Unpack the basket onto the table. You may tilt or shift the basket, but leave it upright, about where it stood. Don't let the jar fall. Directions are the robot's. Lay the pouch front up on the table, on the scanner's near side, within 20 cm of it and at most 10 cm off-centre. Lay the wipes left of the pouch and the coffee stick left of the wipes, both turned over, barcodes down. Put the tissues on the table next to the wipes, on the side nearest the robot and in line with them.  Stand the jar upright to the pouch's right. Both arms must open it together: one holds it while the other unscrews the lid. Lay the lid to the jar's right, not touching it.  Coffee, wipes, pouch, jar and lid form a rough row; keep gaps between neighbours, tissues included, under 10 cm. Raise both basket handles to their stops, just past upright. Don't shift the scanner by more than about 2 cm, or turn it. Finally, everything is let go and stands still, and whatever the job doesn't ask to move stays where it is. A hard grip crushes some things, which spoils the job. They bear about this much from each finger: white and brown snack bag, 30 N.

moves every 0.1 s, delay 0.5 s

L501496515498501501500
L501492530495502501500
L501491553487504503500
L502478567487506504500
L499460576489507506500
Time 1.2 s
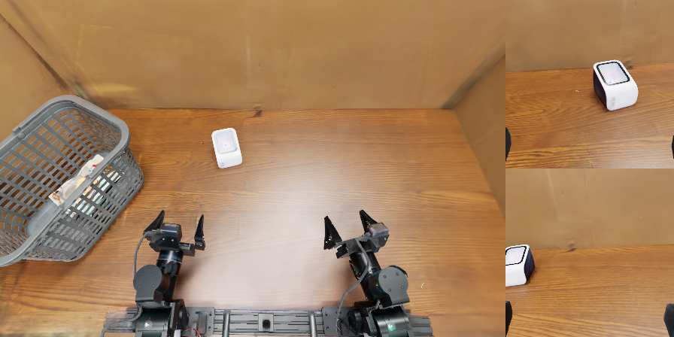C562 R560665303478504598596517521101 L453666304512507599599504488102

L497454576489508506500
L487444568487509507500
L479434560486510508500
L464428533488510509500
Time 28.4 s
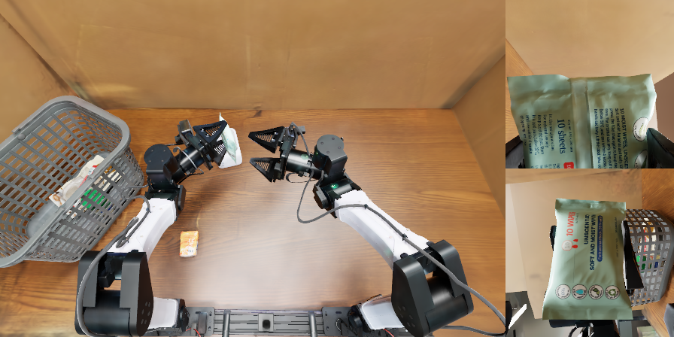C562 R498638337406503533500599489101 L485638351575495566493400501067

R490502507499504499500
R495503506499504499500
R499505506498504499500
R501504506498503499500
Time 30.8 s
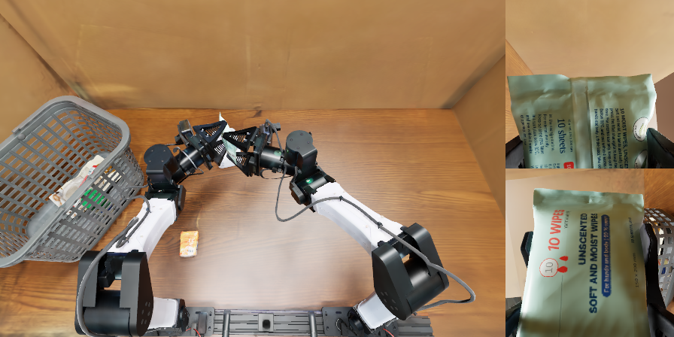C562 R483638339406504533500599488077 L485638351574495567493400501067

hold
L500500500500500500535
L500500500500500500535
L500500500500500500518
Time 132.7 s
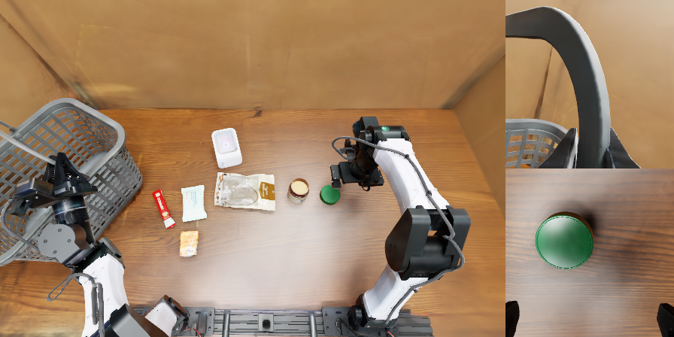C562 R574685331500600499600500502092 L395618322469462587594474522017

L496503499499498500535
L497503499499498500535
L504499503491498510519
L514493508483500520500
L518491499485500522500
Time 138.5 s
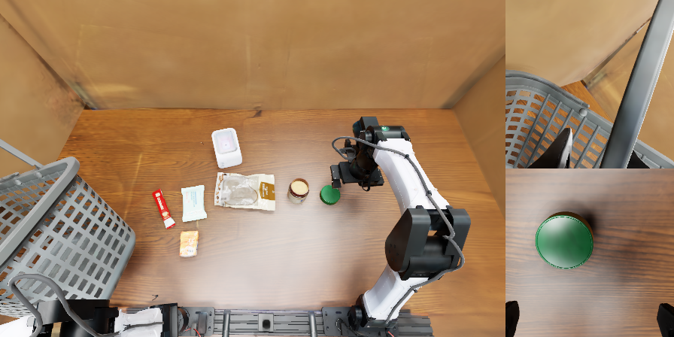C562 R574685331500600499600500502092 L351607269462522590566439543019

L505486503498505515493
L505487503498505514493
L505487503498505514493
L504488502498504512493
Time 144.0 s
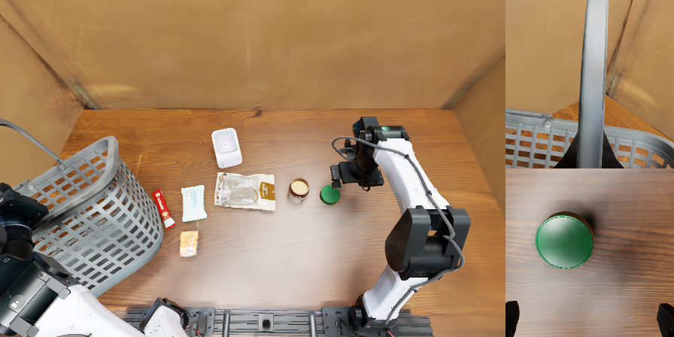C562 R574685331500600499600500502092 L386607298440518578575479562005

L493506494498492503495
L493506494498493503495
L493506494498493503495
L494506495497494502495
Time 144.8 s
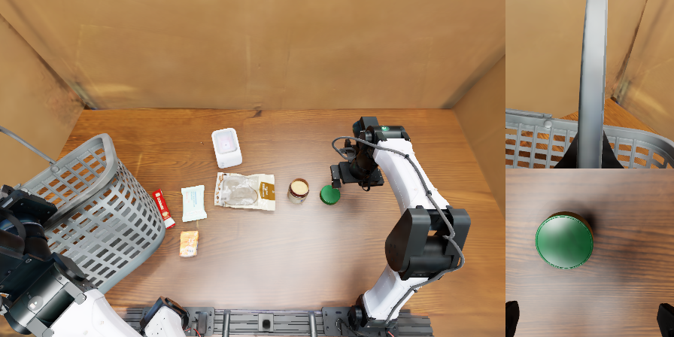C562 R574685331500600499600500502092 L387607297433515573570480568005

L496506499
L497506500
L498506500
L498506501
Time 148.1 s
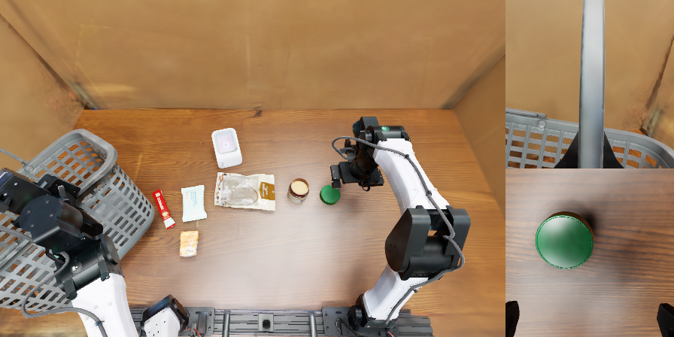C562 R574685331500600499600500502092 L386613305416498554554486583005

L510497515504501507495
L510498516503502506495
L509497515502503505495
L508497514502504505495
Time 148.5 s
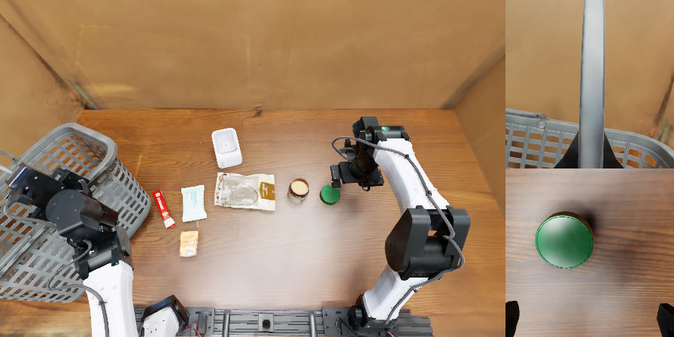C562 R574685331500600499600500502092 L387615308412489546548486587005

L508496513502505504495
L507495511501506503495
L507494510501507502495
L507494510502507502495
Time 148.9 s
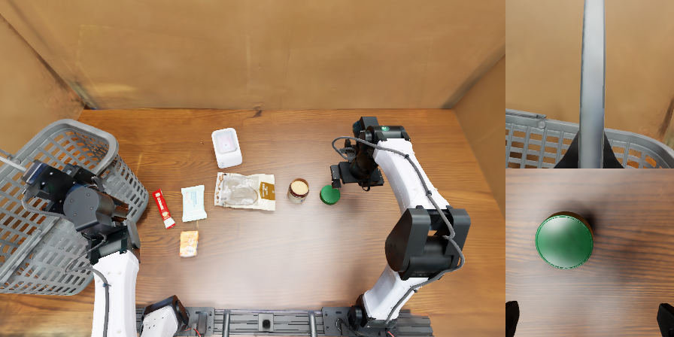C562 R574685331500600499600500502092 L388616311411483541544486589005

L507494510502507502495
L507494510502507502495
L507494510501507502495
L507494510501507502495
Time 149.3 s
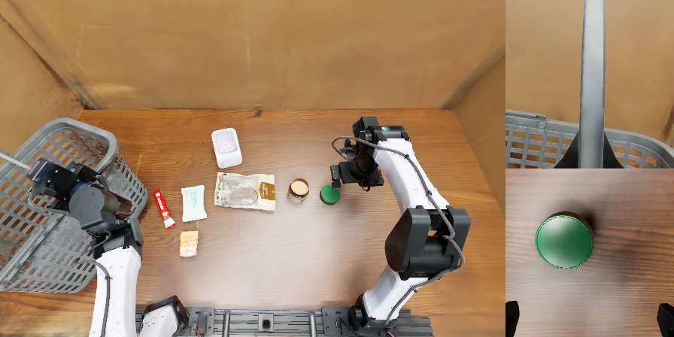C562 R574685331500600499600500502092 L388617312410482540542486590005

L506494509502506502495
L506495508502505502495
L505494505502504501495
L502494501502502501495
L500494498
L499494496
L499494495503499500495
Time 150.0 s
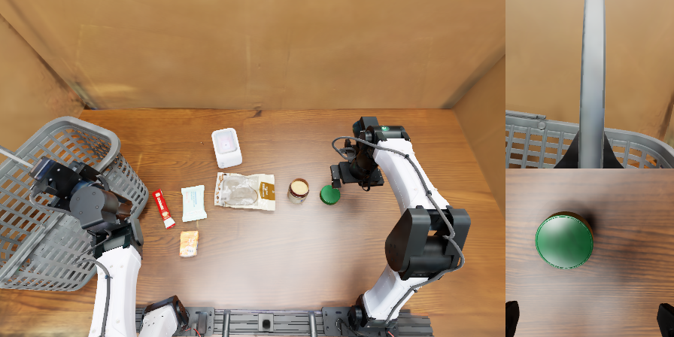C562 R574685331500600499600500502092 L389617313411481542544488589005

L499494495503499500495
L499494495503499500495
L499495495
L499495496
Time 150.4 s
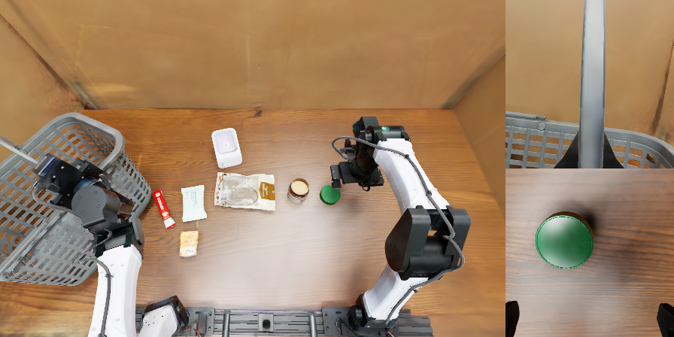C562 R574685331500600499600500502092 L390617315413481546549489587005

L499495496
L499495496
L497495496503498501495
L495494496504497501495
L495495499506496503495
L494498502506495504495
L497505508503496505495
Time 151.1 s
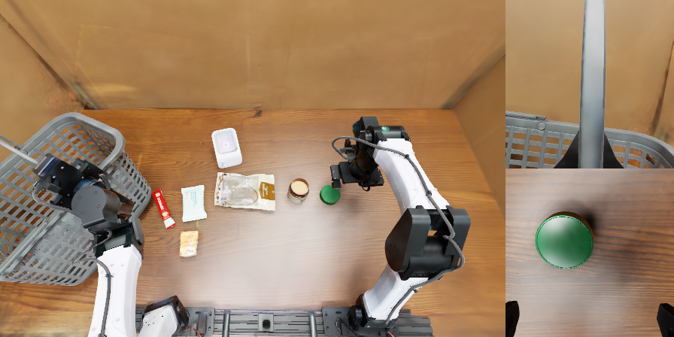C562 R574685331500600499600500502092 L390617315413481546549488586005

L501512513498497506495
L504517514495498506495
L506518516493499505495
L507519516493500505495
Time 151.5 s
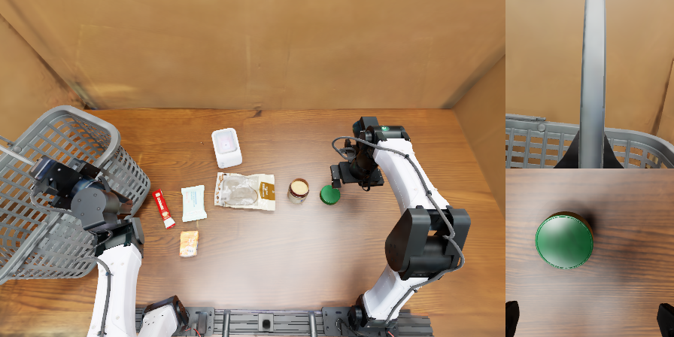C562 R574685331500600499600500502092 L390614314413475543547481586005

L506519516494501504495
L505519517494501504495
L505519517495502504495
L503521517495502504495
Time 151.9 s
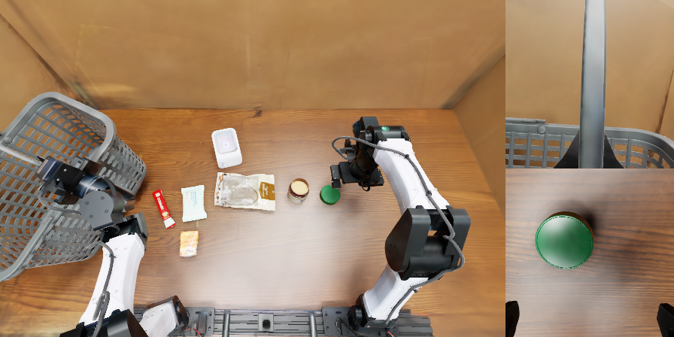C562 R574685331500600499600500502092 L390614317414467539547478585005

L502522516495502503495
L501522516494502502495
L500522514493502501495
L499520511494502501495
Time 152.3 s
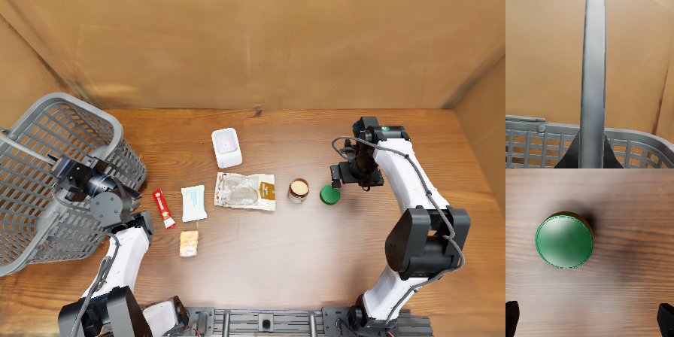C562 R574685331500600499600500502092 L391618320415464539548479585005

L498518509494501501495
L499516508495501501495
L500513507495501501495
L500512506495501500495
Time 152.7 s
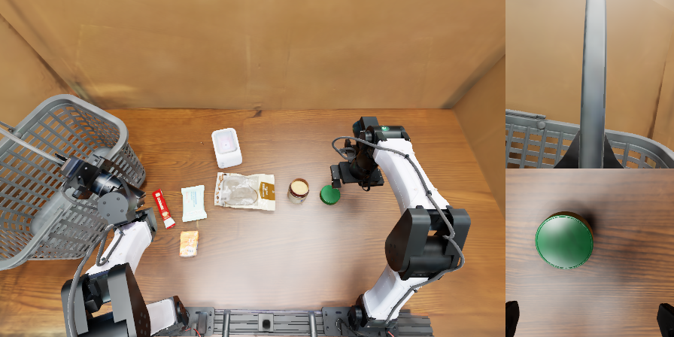C562 R574685331500600499600500502092 L391622323416462539549479585005

L500511505495501500495
L500511505495501500495
L500511505495501500495
L500510505495501500495
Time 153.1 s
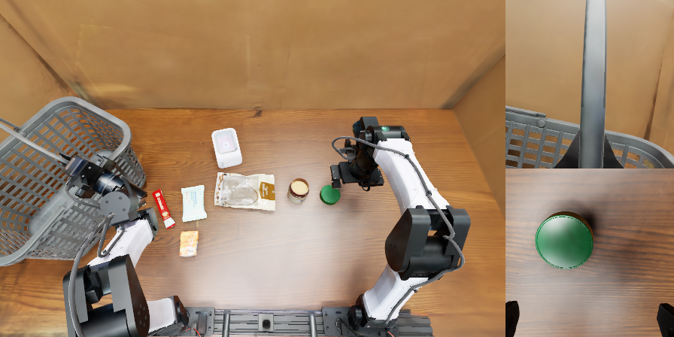C562 R574685331500600499600500502092 L391624324417462540550480584005

L499509504496500500495
L499509504496500500495
L499509504496500500495
L499509504496500500495
L499508504496500500495
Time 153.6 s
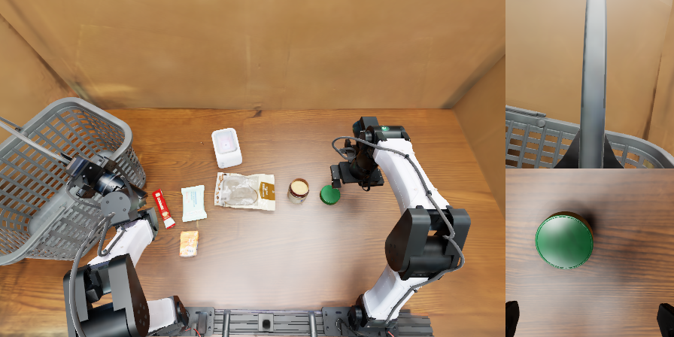C562 R574685331500600499600500502092 L392625325417462541551480584005

L499508504496500500495
L499508503496500500495
L499508503497500499495
L499508502
L499508502
L499508502
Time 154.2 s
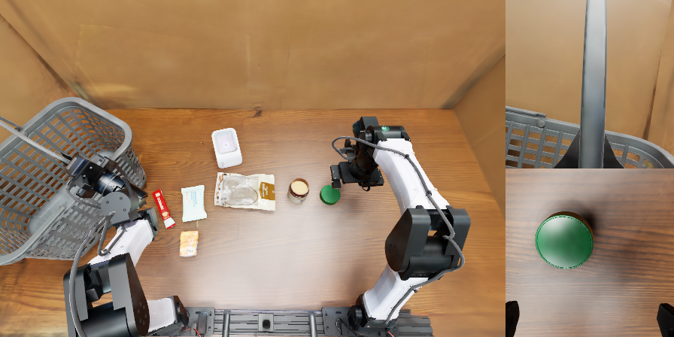C562 R574685331500600499600500502092 L392624325417462541551481584005

L499508502
L499508502
L499508502
L499508502
L499508502
L499505502
L499503502
L499503502498500499540
L499502501498500499540
L499501499499499499525
L497498494501497498500
L496499492501496497500
L495499491502495497500
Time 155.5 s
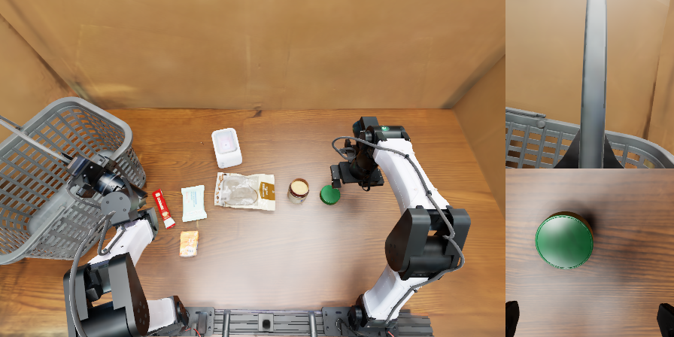C562 R574685331500600499600500502092 L392625326418462542552482584012

L500496488503495497500
L504493486503495498500
L512490483502497498500
L519486482502498498500
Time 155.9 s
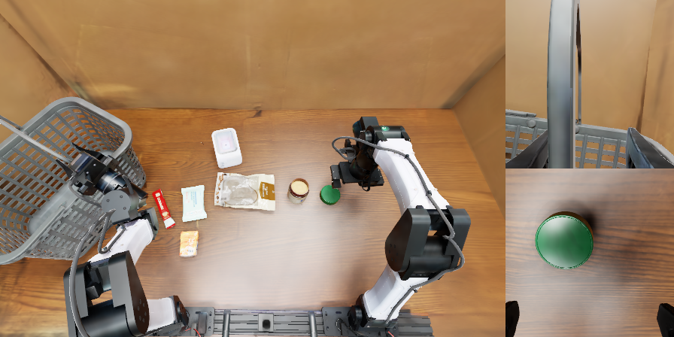C562 R574685331500600499600500502092 L393626328420462547555486582044

L525485481500498496500
L526486480497497493500
L525488478495496488500
L523487476495496485500
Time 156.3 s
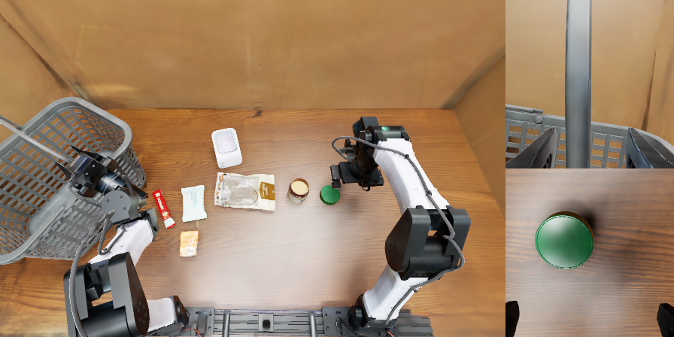C562 R574685331500600499600500502092 L392626326418464544552485584044

L518484477499495486500
L513476479505495488500
L506477484508495492500
L502481488509496495500
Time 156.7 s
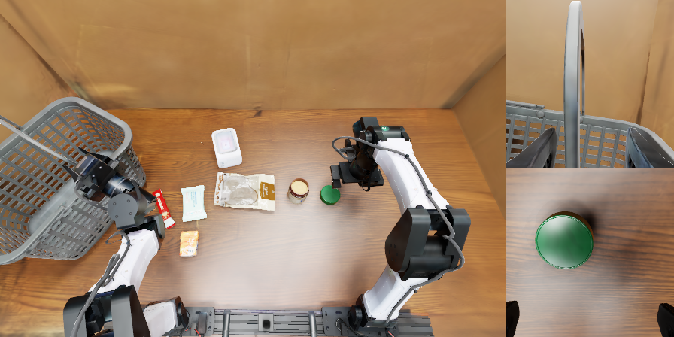C562 R574685331500600499600500502092 L400624323417470548553487584044

L501485491508497497500
L502486494506498498500
L502486495506498499500
L502485495506498499500
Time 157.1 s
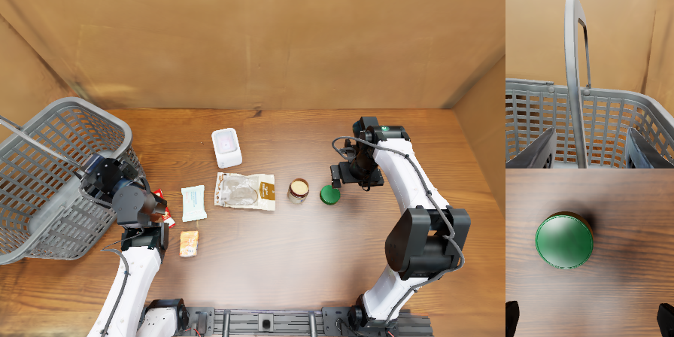C562 R574685331500600499600500502092 L407624319414487549550492586044

L501487495505499499500
L501491496504499499500
L500495498
hold
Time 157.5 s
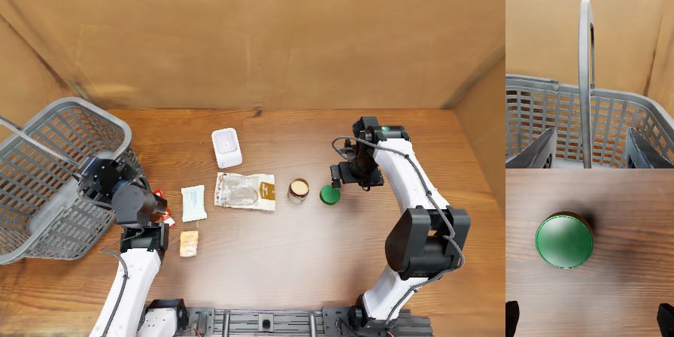C562 R574685331500600499600500502092 L407623317413488547548489587044

L500501501
L500502502
L500502502
L500502502
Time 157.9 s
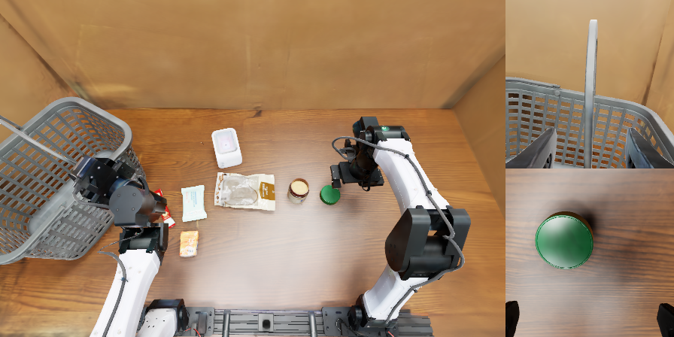C562 R574685331500600499600500502092 L407619316412486545547484587044

L500502502
L500502502
L500501502
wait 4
L505501494500500498500
L510502488500499495500
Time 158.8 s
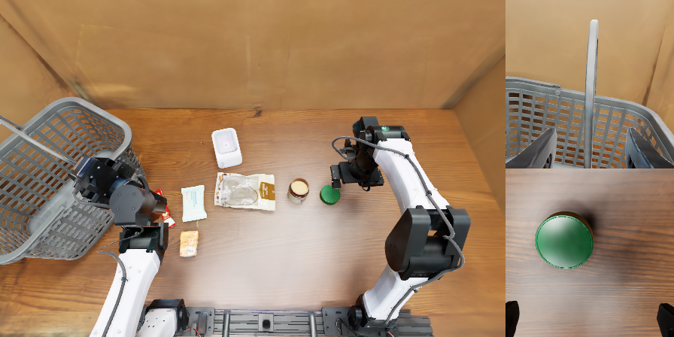C562 R574685331500600499600500502092 L407619316411487545546484587044

L506501482503497492496
L499497476506494489500
L493496476508493487500
L492495477511494487500
L489494476514494486500
L487496476514493485500
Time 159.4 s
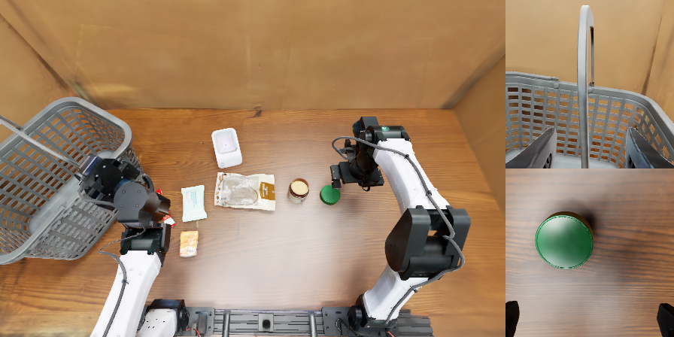C562 R574685331500600499600500502092 L409622316412490547548488587044

L481496474515493483500
L478497475516495481500
L472497474517497479500
L470498476517499477500
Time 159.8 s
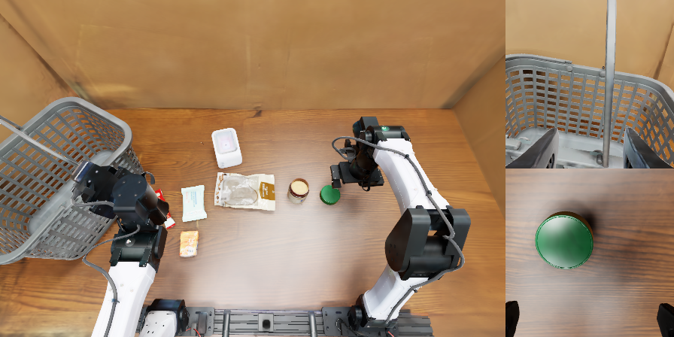C562 R574685331500600499600500502092 L409624310410504543542487590041

L471499481516503479500
L474500488515506481500
L477501492512509484500
L478501495510511486500
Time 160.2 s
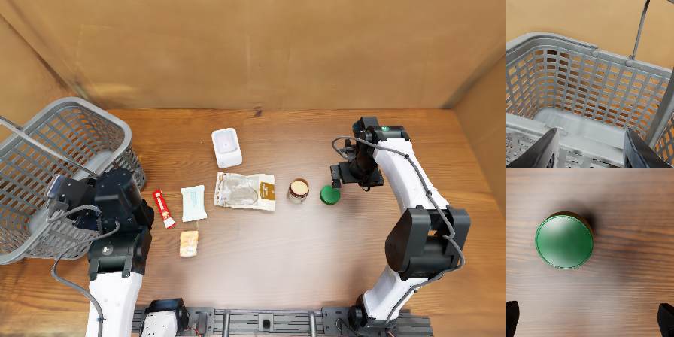C562 R574685331500600499600500502092 L403625303408516536533481592041

L479502497509513487500
L479502498508514489500
L477503499508516489500
L475503499508517490500
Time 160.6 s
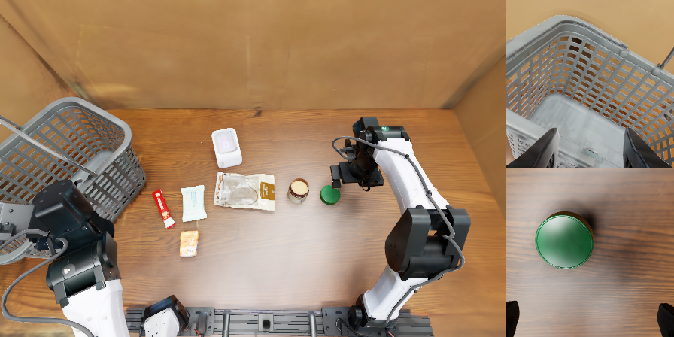C562 R574685331500600499600500502092 L389624291412533533519461590041

L473501498510519490500
L472501498511521491500
L471497496513523492500
L471496496515524492500
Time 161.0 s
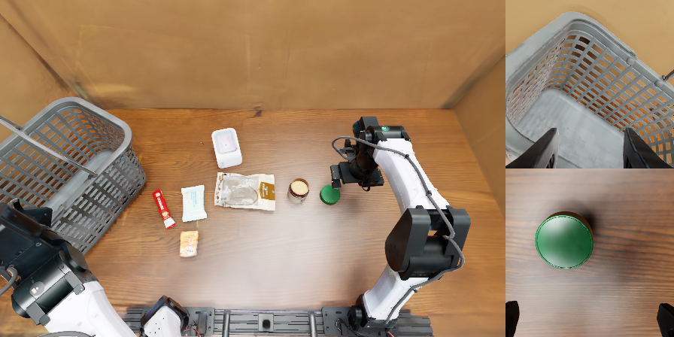C562 R574685331500600499600500502092 L379624285417540539515449584041

L470498494517526492500
L470498493520527491500
L474502491522528492500
L478505491523528492500
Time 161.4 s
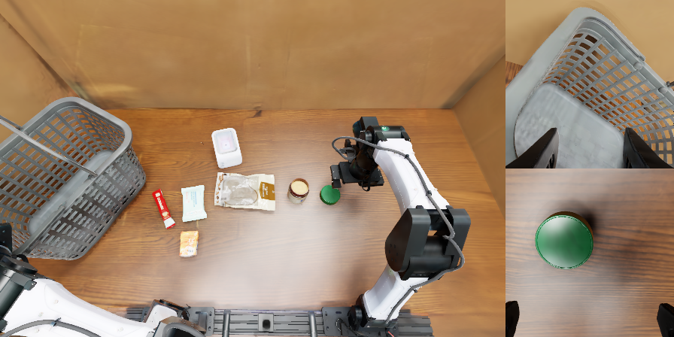C562 R574685331500600499600500502092 L365626280427546551515439578041

L489509494521524495500
L494510496518520500500
L502502499512514504500
L503494500507509507500
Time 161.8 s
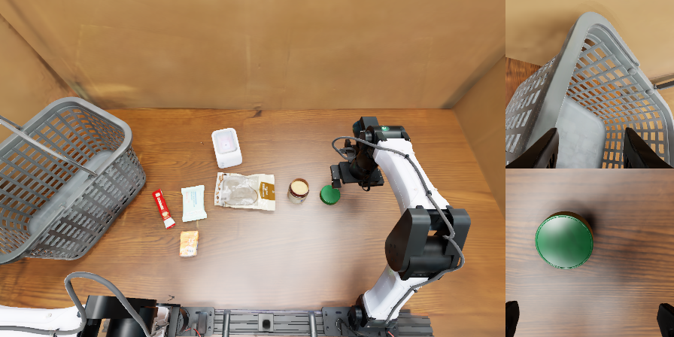C562 R574685331500600499600500502092 L351629274445546570516424563041

L503490500504505507500
L502491499503503506500
L502494499502502504500
L501495498502502504500
